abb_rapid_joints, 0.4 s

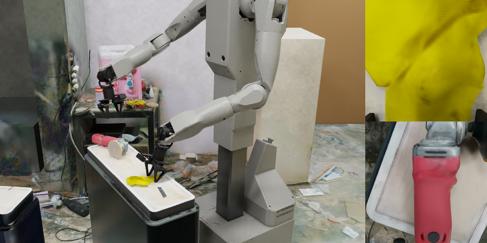R joints -28 -46 45 75 23 8 73, 563 -316 871, -5 26 -96, 93 36 5, 89. L joints 13 11 -32 -63 47 43 -29, 567 114 694, 34 -1 -94, -1 -100 1, 67. Torso joints -135. Base. Camera 1324 1559 1559, -51 -79 -34, -84 54 0
T_ROB_R: MoveAbsJ [-28.1,-46.0,44.8,75.5,22.5,8.2,73.0], vmax, fine, tool0;
T_ROB_R: g_MoveTo 88.9;
T_ROB_L: MoveAbsJ [12.7,11.5,-32.0,-62.7,47.2,43.2,-29.0], vmax, fine, tool0;
T_ROB_L: g_MoveTo 66.7;
Set_torso [-135.0];
Set_base [0.0,0.0,0.0];

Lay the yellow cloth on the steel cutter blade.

T_ROB_R: g_MoveTo 90.0;
T_ROB_L: MoveAbsJ [12.3,11.9,-31.3,-64.4,47.6,45.0,-30.6], vmax, fine, tool0;
T_ROB_L: g_MoveTo 62.3;
